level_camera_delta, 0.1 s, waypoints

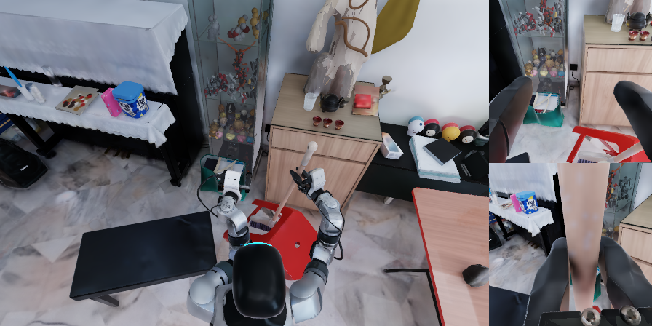R 183 700 532, -48 9 88, 88 4 47, 18. L -29 706 529, 17 22 96, 98 -1 -18, 68. Camera 1797, 0 77 64, 100 0 0

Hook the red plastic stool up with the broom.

R507468496507501501482 L499501500499499499501
